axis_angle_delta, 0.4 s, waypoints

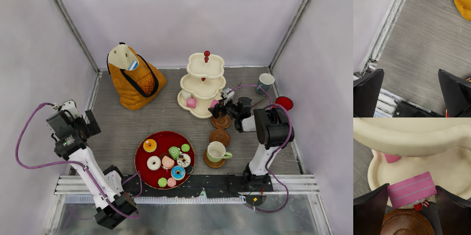R 405 -174 73, 70 67 -24, 69 -72 0, 68. L 179 417 244, 69 32 -64, 42 -91 -1, 86. Camera -185 -6 963, 50 4 -86, 1 -100 -4

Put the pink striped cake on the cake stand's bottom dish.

right position: 2.9 1.9 -1.3; rotation: 0.27 -0.71 -0.65 2.8; gripper: 6.1
left position: 0.0 0.0 0.0; rotation: -0.59 -0.29 -0.75 0.1; gripper: 8.6
